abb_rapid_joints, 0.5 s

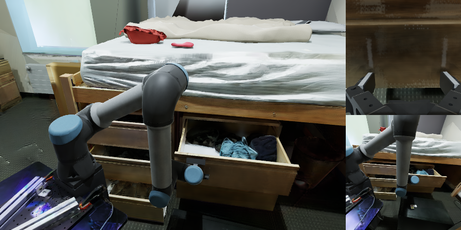R joints -255 -30 119 -172 -45 -100, 415 -357 614, 66 26 -70, 37 -93 0, 85. Camera -354 -686 1432, 75 46 -48, 52 -85 0
MoveAbsJ [-255.0,-29.9,119.1,-172.4,-44.9,-99.7], vmax, fine, tool0;
g_MoveTo 84.5;

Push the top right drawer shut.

MoveAbsJ [-250.5,-28.4,117.5,-176.7,-44.0,-93.4], vmax, fine, tool0;
g_MoveTo 84.6;
